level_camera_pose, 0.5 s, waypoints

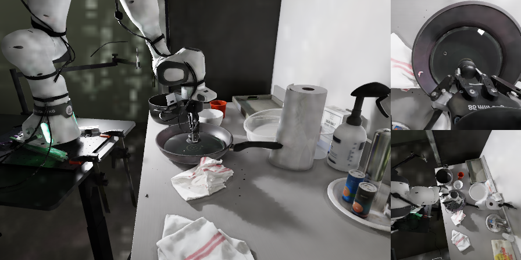R -11 446 927, 0 100 0, -14 0 99, 46. Camera 503, -1 41 91, 100 1 0
R497612482500600500486500599046

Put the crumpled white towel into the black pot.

R497612481500600500486500599088
